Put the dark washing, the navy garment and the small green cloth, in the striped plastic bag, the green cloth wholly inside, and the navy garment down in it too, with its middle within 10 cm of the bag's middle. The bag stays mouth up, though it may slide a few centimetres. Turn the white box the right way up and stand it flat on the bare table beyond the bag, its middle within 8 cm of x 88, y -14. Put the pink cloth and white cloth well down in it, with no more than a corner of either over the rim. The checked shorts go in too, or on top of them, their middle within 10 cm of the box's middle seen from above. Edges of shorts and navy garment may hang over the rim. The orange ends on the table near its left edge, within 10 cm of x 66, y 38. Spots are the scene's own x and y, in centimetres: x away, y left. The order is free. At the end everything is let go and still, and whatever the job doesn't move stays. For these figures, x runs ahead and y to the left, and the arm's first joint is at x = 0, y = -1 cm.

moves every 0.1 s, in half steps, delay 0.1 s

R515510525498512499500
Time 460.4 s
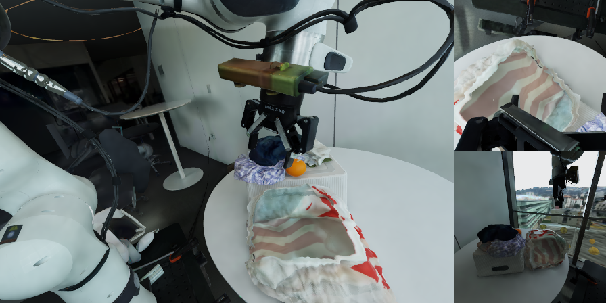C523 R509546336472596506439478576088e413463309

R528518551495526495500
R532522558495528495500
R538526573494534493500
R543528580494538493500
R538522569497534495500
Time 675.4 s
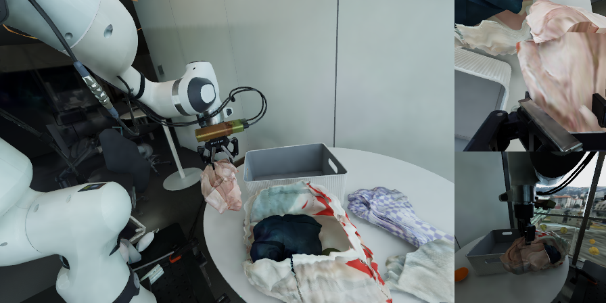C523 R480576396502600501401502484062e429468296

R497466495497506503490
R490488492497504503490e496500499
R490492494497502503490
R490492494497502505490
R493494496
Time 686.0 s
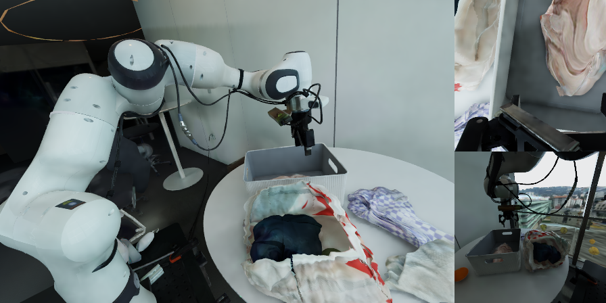C523 R557584411502600499496501600087e446495367

R535496429502490506500
R524496450502492506500
R526496448503492503500
R528496447503492503500
R533496438503492503500
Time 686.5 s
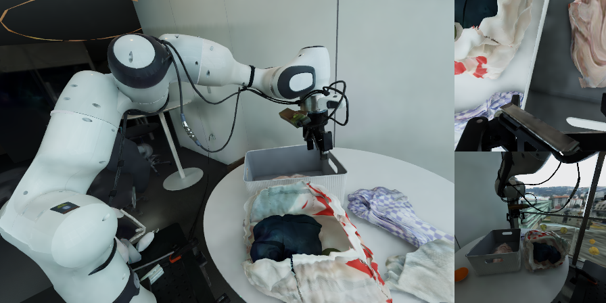C523 R564584398502600499493501600087e450494363

R528496449503492503500
R532496446503492503500
R533496444503492503500
R537496437503492503500
R531496453503494503500
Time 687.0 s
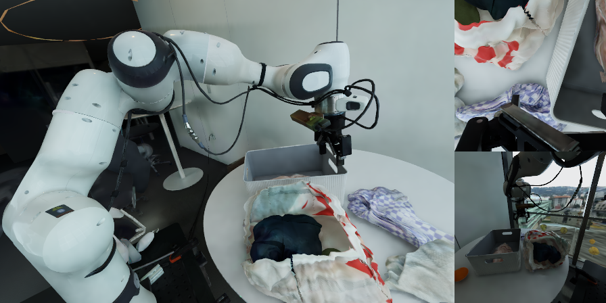C523 R570584386501600499490501599087e453494360

R534496450503492503500
R538494449503492503500
R545494443503492503500
R538494457503492503500
R544496454503492503500
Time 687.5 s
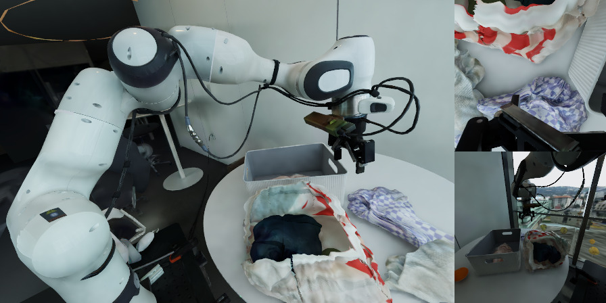C523 R576584371501600499487501599087e458494356

R549498450502492501500
R555500442501492502500
R549502456501492502500
R550506454501492504500e550536470
R553506451501492504500
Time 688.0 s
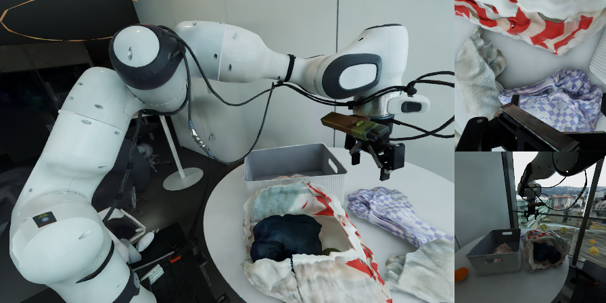C523 R581583360501600500484501599087e462495351

R561506439501492502500
R551506450501492502500
R552506447499492502500
R554508447499492502500
R559508439499490502500
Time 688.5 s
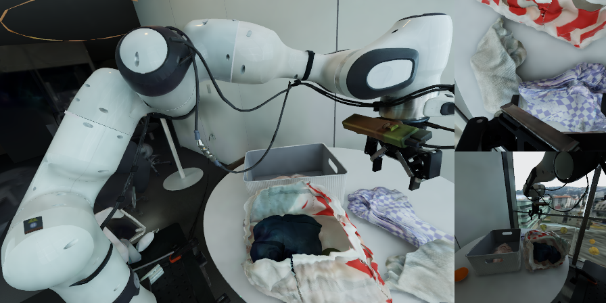C523 R588583347501600500482500598087e468498346

R552510453501492502500
R553516449501492504500
R554522447501490504500
R560524443503490503500
R550524460502492501500
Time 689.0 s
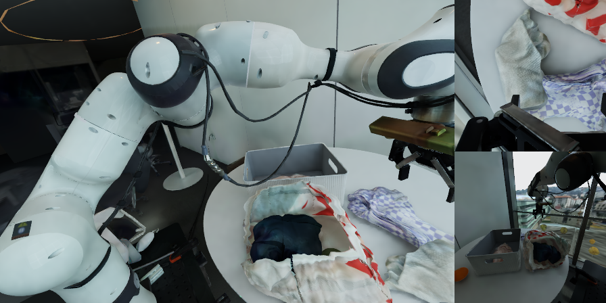C523 R596583333501600498478502598087e475504340

R539542482504494501500
R527556501505494503500
R522562515505494503500
R522558515504496501500
R522552515
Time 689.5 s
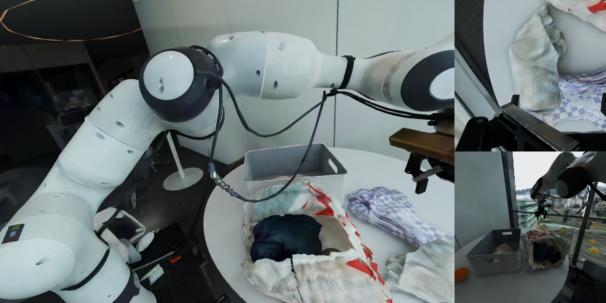C523 R598589328499600498477501597087e479509336

R524544512
R524538512505496497500
R522536513505496497500
R520534513506496498500
R518536514506498498500
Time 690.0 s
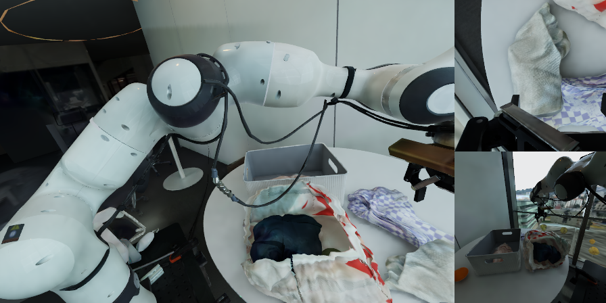C523 R599594328499600498476502597087e480512337

R518536512506498498500
R520532511506498498500
R520526511506498498500
R520520511505498497500
R520516513505498497500
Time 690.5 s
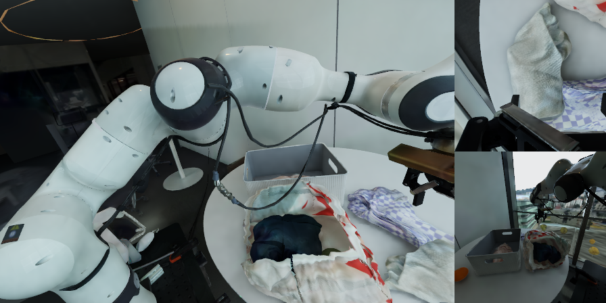C523 R599597328499600498476502597087e481513337

R518516514505498497500
R516516514506498498500
R515516511
R514512505
R511506501
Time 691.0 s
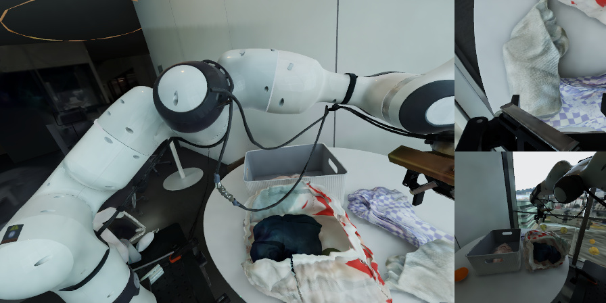C523 R600599329500600500476500597087e481514336

R506500500
hold
R497496503
R494496502
R492498502
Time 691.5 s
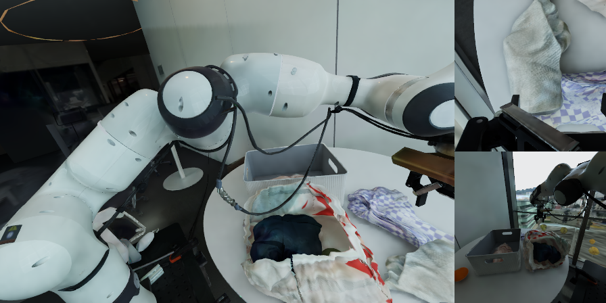C523 R602599329501600500475500597087e482516336

R492500500
R492500500
R494498500
R496498499
R496498499
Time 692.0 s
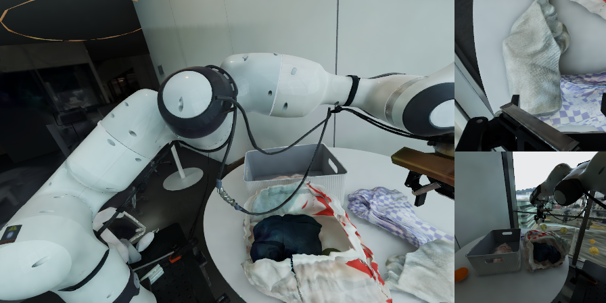C523 R601599329500600500475500597087e482517336

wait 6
R497528505
R498556509
R500586515
R505578513
R511588510
R514592505
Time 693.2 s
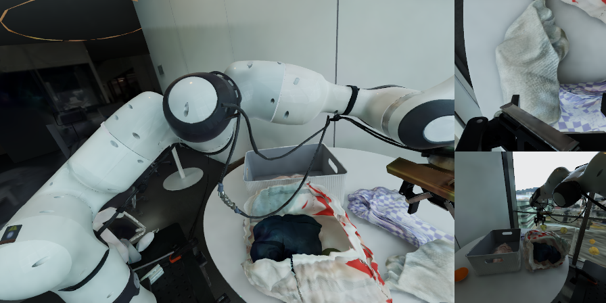C523 R599609331497600500475499597087e483520337

R513584503498500494500
R515592500498500494500
R515592500500500494500
R515588500500500494500
R516580498500498494500
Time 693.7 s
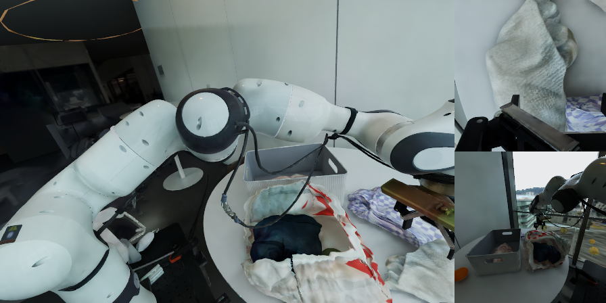C523 R599622332497600500476499597087e485525338

R516568498500498494500
R518556499500498494500
R518546499500498494500
R521538501500498494500
R521534501502498493500
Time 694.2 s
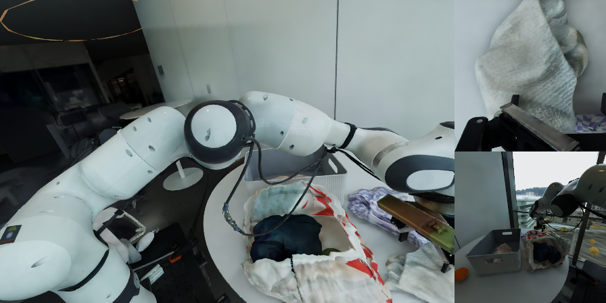C523 R598632331497600499476500597087e486530338

R523534500502498493500
R523534500502498493500
R523534500500496494500
R523534500500496494500
R523528500500496494460
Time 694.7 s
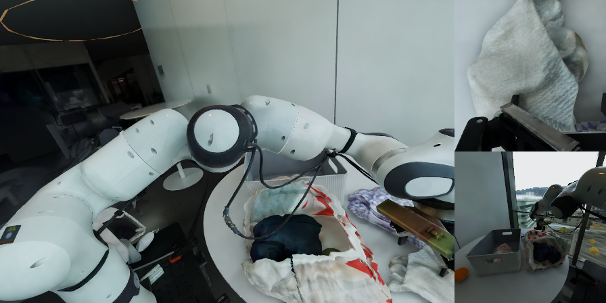C523 R598635331497600500476500597087e486532338

R521524501500498494460
R520522499500498494460
R518522499500498494460
R521518501500498494460
R519516501500498494460
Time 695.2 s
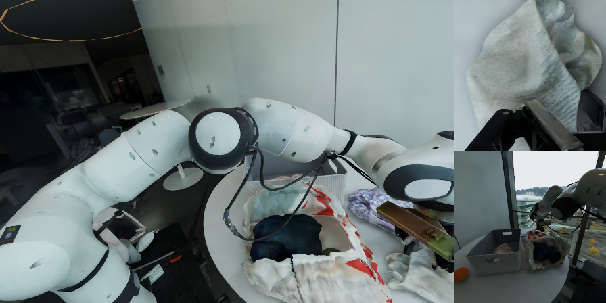C523 R599636331498600499476500597044e486533337

R515518502501498496460
R510518499501498498466
R506518500502498499472
R502516499502498499473
R500516500500498500473
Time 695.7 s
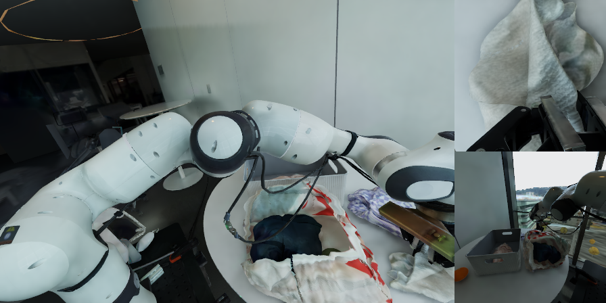C523 R601637331500600500476500597027e487534337

R498514501
R498514501
R498514501
R498514501
R498514501
R498514501
R498514501
R498514501
R498514501
R498514501
R498514501
R498514501
R498486501
R498458501
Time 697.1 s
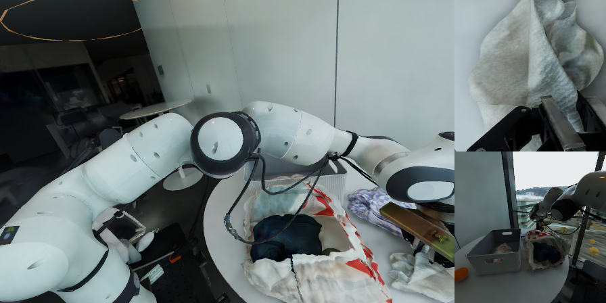C523 R602637331500600500475500597027e487534336

R496430501
R492404500
R484378502
R474362505
R467352509498500507490
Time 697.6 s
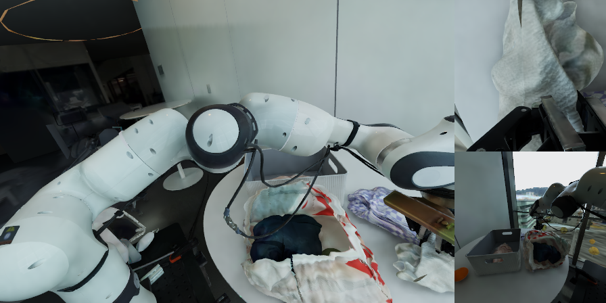C523 R605626332503600501475500597027e486530336

R459348509498500507490
R453348510496502507490
R451350509496502509490
R449352509496504509490
R451352509496504509490
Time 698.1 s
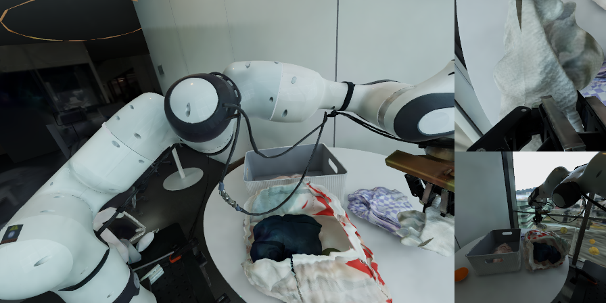C523 R604598336503600502473499596027e482517337

R454352508496506507490
R456352507496506507490
R464392503495506505490
R470434497495504505490
R475470492493504506490
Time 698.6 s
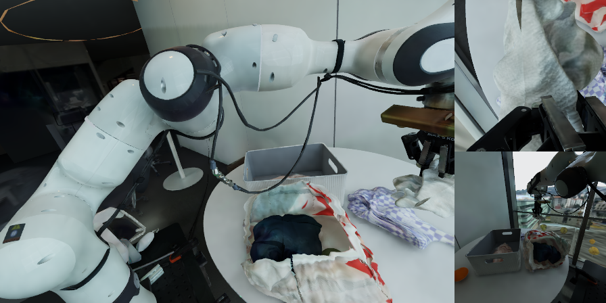C523 R601576339503600503473498596027e479509337

R477490490493506506490
R479492489491506506490
R479492489493506506490
R481492492495504505490
R486490495
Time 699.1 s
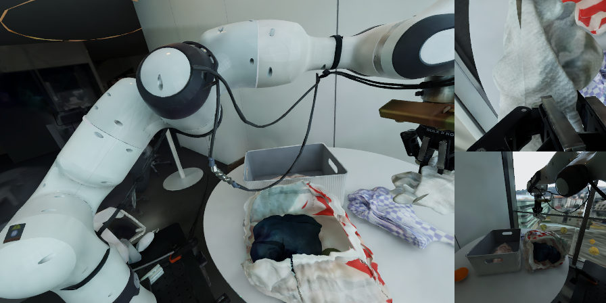C523 R599575338501600501474499597027e478508337

R491492496
R494492500
R496494501
hold
hold
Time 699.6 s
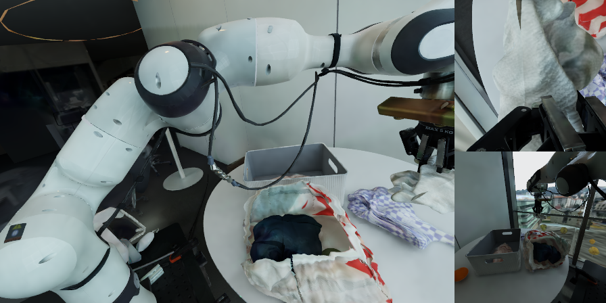C523 R598574338500600500475500597027e478507337

hold
R498504501
hold
hold
hold
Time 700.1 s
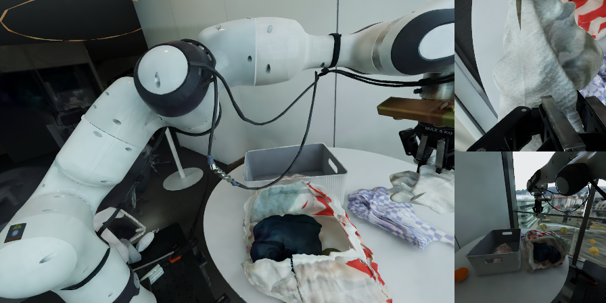C523 R597574338500600500475500597027e477507337

hold
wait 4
R491500527
R477500554
R465498579499502498490
R468498566
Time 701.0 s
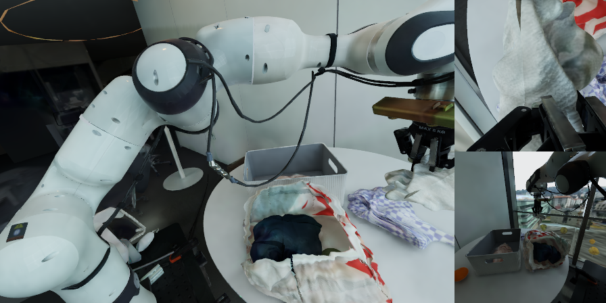C523 R596574342499600501475499597027e476505339

R463496565
R462496561498506499490
R459494566498506499490
R469494549499506498490
R468494554499506498490
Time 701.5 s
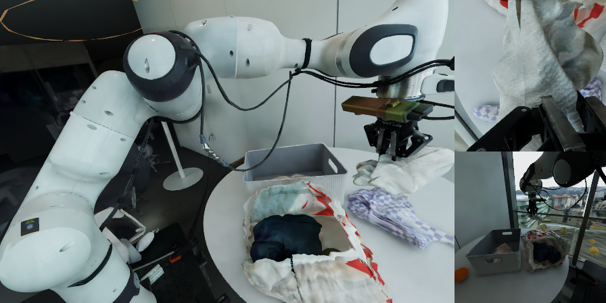C523 R588574357499600501475499597027e469500346

R469494556499508498490
R465494563498508499490
R474494550497506497490
R473492555497506497490
R471492557499506496490
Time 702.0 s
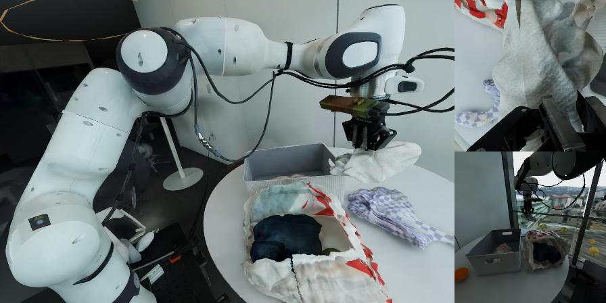C523 R581574370499600501476499597027e464497351

R467492564499508496490
R476492550499508496490
R475490554499508496490
R473490557499508496490
R471490565499508496490
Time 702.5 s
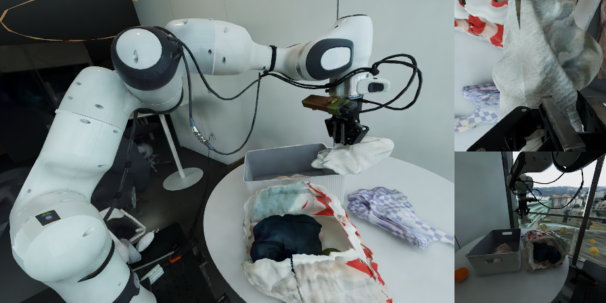C523 R575574383499600501478499597027e459495355

R478490551497506497490
R477490554497506497490
R478490557499506496490e486494508
R474490567499508496490e484494510
R481490553499506496490
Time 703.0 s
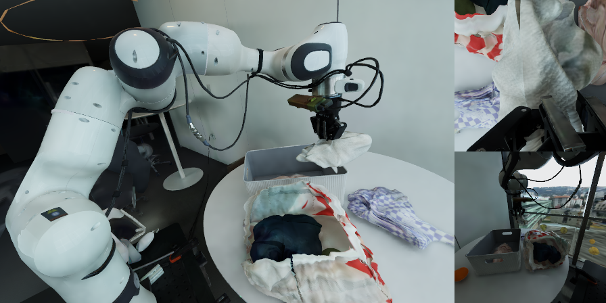C523 R568573396499600500479500598027e455494358

R478490559499506496490
R477490564499506498490
R474492573501508498490
R482490558499508496490
R483490562499506496490
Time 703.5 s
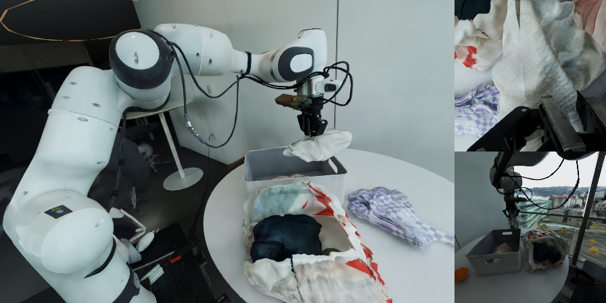C523 R560573409498600500480500598027e452493361

R482490567499506496490
R481490577499508496490
R491490560499506496490
R491504560499506496490
R493520562497506497490
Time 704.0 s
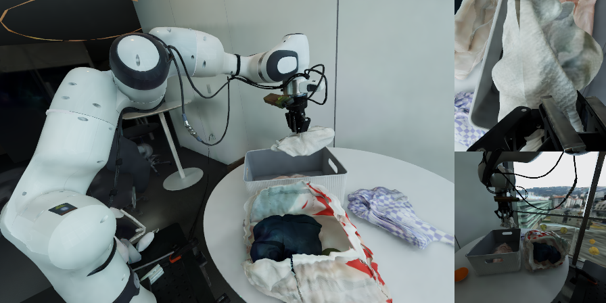C523 R553573422498600501482499598027e448494364

R500526554497508497490
R504550548497506495490
R511570543497506495490
R515570533498506494490
R518582522499506496490
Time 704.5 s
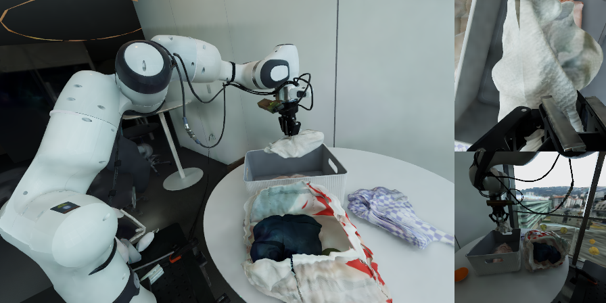C523 R548579430499600500483500598027e447496367

R520588513501504498490
R519596510503504497490
R520576507503504497490
R518578506
R518580506
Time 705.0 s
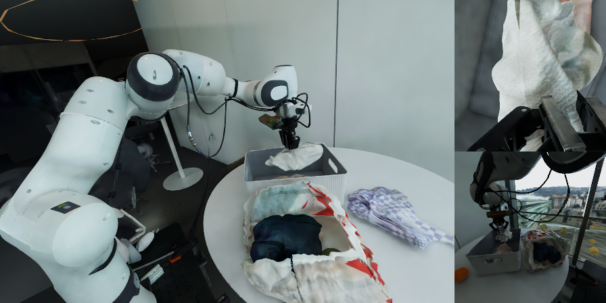C523 R549595431500600498483502599027e448501371

R518590506e525540510
R518576506e524536506
R519576503
R523570500
R523566500
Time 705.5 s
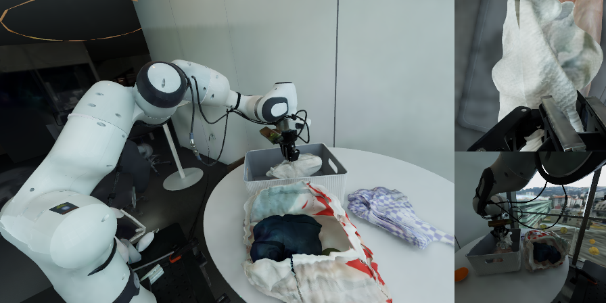C523 R548609432500600498484502599027e450506373

R523560502
R523548502
R524542504
R524536504506502500490
R522532505506502500490
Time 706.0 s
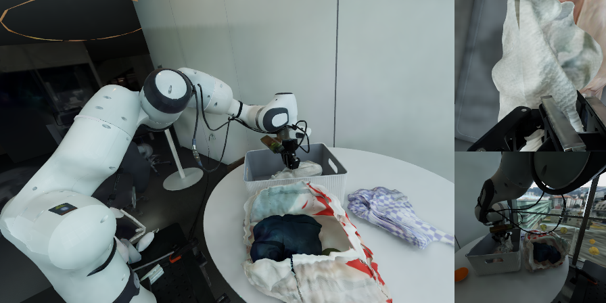C523 R548617432500600497484503599027e451510374

R524530504
R524528504
R524528504
R524528506
R524524506
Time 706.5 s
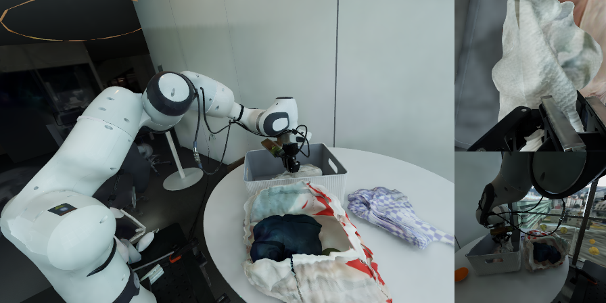C523 R548621432500600498484502599027e452511375

R524518506504502499530
R524512506504502499530
R524510506506502500530
R524508506506502498522
R524508506506502498512
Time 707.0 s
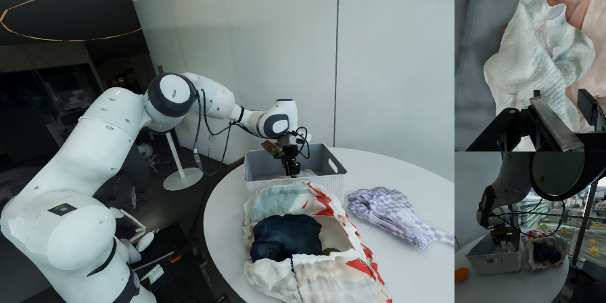C523 R548623431500600498484502599049e452512375

R524508504
R517508504
R512506505
R505504505
R499500504
